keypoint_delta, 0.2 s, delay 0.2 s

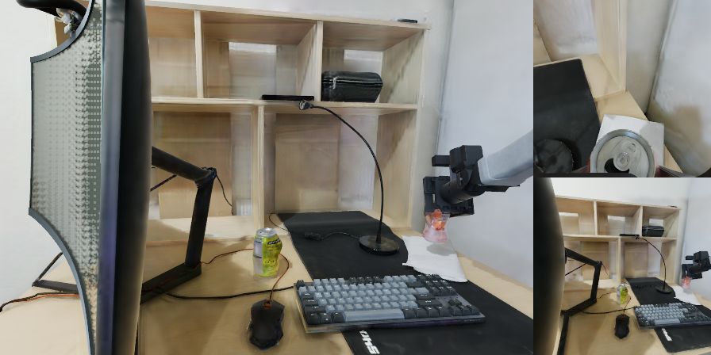R 512 226 736, 20 42 89, 97 0 -22, 62. Camera 369, 0 16 99, 100 -1 0

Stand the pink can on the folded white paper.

R496527503499509494489508501
